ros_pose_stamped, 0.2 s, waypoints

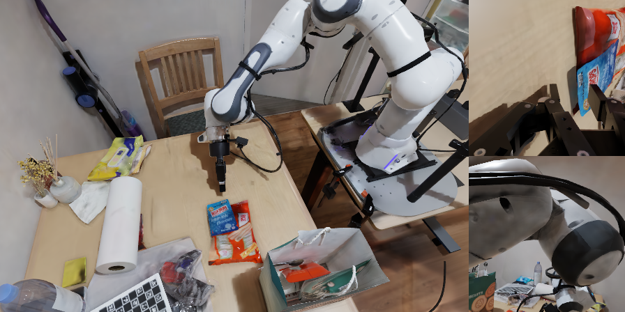R 586 -38 31, 13 76 -64, 15 62 77, 36. Camera 674 429 788, -17 -61 -77, -96 27 0
pose: {position: {x: 0.5862, y: -0.0379, z: 0.0315}, orientation: {x: 0.098, y: 0.901, z: 0.422, w: 0.029}}
gripper: {position: 0.0359}

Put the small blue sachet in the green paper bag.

pose: {position: {x: 0.5918, y: -0.0374, z: 0.0351}, orientation: {x: 0.089, y: 0.883, z: 0.459, w: 0.046}}
gripper: {position: 0.0350}
